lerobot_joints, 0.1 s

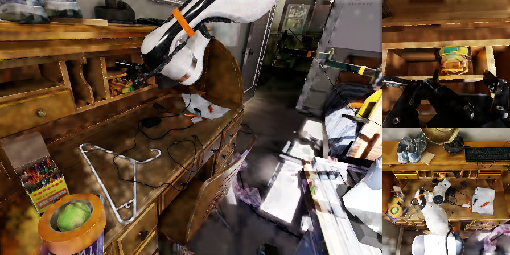R joints -22 40 18 -102 32 202 -34, 806 -181 245, 80 -22 -55, 28 96 2, 74. Camera 369 458 445, 25 -84 -48, -94 -32 7
{"j1.pos": -21.6, "j2.pos": 40.2, "j3.pos": 17.7, "j4.pos": -102.3, "j5.pos": 31.7, "j6.pos": 201.5, "j7.pos": -34.4, "grip.pos": 88}

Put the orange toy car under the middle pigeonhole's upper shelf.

{"j1.pos": -22.1, "j2.pos": 35.0, "j3.pos": 17.6, "j4.pos": -108.4, "j5.pos": 33.8, "j6.pos": 200.3, "j7.pos": -34.3, "grip.pos": 88}
